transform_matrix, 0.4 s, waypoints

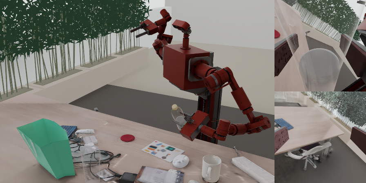R 182 -479 538, 94 2 -33, 11 -96 25, 94. L 200 311 184, 28 -96 -2, -79 -24 56, 60. Camera 942 1677 901, -32 -88 -34, -94 34 0
right matrix: 0.313 0.111 0.943 0.182 0.269 -0.963 0.024 -0.479 0.911 0.247 -0.331 0.538; gripper: 0.094
left matrix: 0.542 -0.792 0.282 0.200 0.144 -0.243 -0.959 0.311 0.828 0.560 -0.017 0.184; gripper: 0.060

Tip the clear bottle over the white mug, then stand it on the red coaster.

right matrix: 0.312 0.111 0.944 0.181 0.268 -0.963 0.025 -0.479 0.912 0.245 -0.330 0.538
left matrix: 0.341 -0.926 0.163 0.268 -0.018 -0.179 -0.984 0.230 0.940 0.332 -0.078 0.188; gripper: 0.019
